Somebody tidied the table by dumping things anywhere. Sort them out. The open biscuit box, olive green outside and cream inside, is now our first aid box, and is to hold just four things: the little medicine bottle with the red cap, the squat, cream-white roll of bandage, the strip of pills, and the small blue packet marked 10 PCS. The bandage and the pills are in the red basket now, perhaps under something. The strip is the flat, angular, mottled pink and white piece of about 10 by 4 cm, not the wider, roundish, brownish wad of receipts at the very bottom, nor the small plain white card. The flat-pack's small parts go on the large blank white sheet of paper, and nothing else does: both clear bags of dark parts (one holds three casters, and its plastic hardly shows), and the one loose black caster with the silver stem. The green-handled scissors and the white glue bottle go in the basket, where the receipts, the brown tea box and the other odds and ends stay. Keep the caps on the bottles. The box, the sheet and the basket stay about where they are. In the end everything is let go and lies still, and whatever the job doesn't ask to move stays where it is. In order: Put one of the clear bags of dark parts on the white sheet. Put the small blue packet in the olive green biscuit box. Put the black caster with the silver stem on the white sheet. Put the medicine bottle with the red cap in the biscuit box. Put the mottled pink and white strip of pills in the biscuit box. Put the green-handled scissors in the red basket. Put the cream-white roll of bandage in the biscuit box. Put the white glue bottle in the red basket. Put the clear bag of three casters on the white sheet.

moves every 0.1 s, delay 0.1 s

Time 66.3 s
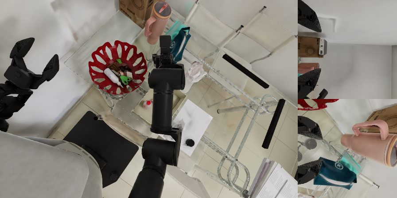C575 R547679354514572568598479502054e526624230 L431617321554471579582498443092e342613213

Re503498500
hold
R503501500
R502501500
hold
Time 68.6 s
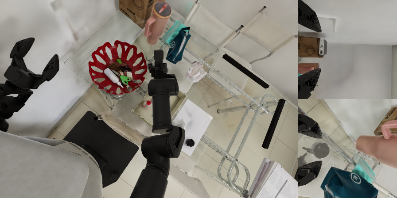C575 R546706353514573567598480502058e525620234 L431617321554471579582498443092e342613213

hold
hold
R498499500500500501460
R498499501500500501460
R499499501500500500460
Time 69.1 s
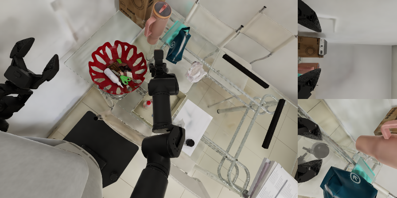C575 R546706353514573567598480502047e525620234 L431617321554471579582498443092e342613213

R500500500500500500460
R500500500500500500460
R500500500500500500460
R500487500
R500474500
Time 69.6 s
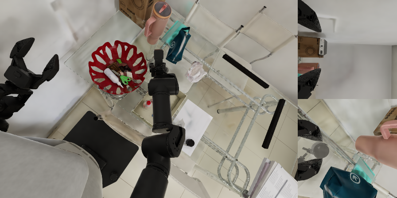C575 R546706353514573567598480502044e526620234 L431617321554471579582498443092e342613213

R500456503
R499447504
R500444506
R499446506
R500458504
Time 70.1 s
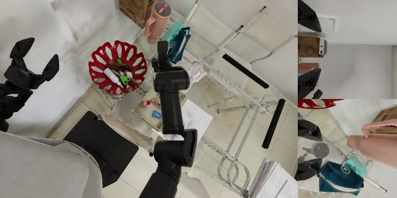C575 R546685352514574566598480502044e535617230 L431617321554471579582498443092e342613213

R500468504
R501484501
R501492502
R501498501
hold
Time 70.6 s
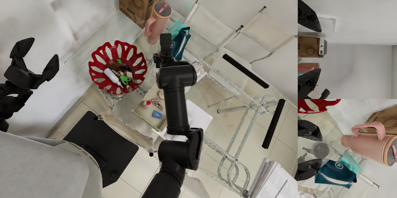C575 R546675353514573567598480503044e538614229 L431617321554471579582498443092e342613213

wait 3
R509492489500502500490
R518486477500504500490
R530483463501507500490
R534485453500509501490
R538492448500509501490
R538496448501509500490
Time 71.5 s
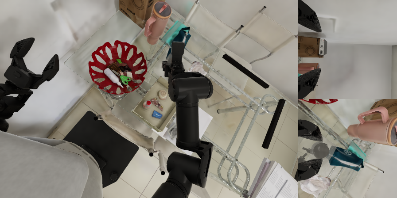C575 R560668336521573565598480491044e547618216 L431617321554471579582498443092e342613213

R538501445500509500490
R538502445500509501490
R539501445500509501490
R540502445499509500490
R539502445499509500490
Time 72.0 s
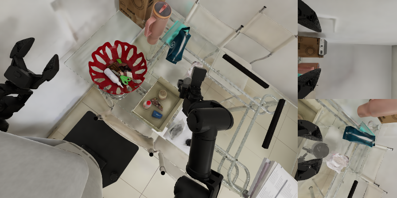C575 R580667308531573561595480475044e554623193 L431617321554471579582498443092e342613213

R539502445499509501490
R540504444499509500490
R541506444500510500490
R533525452500508500490
R527542458499506500490
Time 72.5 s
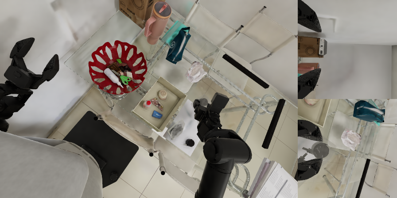C575 R601669282541573555589480460044e556622172 L431617321554471579582498443092e342613213

R511562472497503502490
R505570485498502501490
R496564494
R493556494497500502490
R497537497
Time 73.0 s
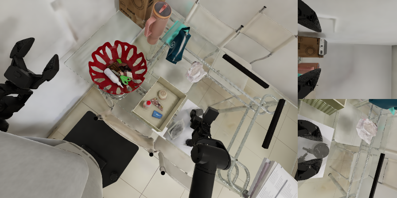C575 R607696273543573553587480456044e552627164 L431617321554471579582498443092e342613213

R497528498
R499515498
R497508498
R498503499
R498503499
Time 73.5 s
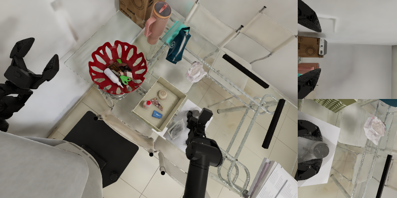C575 R607704272543574552588480456044e550630166 L431617321554471579582498443092e342613213

R499502499
R499502499
R499502499
R499502499
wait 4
R500500500500500500518
R499499500500500500518
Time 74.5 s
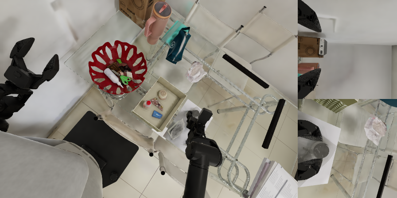C575 R607705272543574552588480456044e550630166 L431617321554471579582498443092e342613213

R499499500500500500515
R499498500501500500506
R496483496
R493469491
R493449485
